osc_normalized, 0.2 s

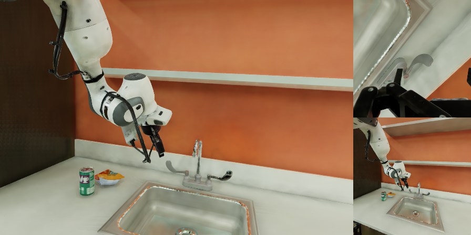R 687 -60 187, 52 -5 -85, 66 65 37, 83. Camera -81 -359 459, 95 28 -16, 29 -96 6

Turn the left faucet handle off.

[0.001, -0.003, 0.004, 0.000, 0.000, 0.000, -1.00]
